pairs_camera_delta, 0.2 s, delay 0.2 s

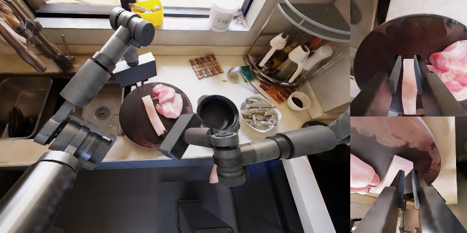R -40 68 578, -49 6 87, -53 77 -36, 9. L -152 -122 654, -4 42 91, 89 -39 22, 16. Camera 654, 5 -40 -92

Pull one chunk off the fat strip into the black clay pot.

R: position x=-1 y=+9 z=+20 grip=-9 | L: position x=+4 y=+10 z=+21 rotation rx=-1.6 ry=+0.8 rz=-0.4 grip=-6
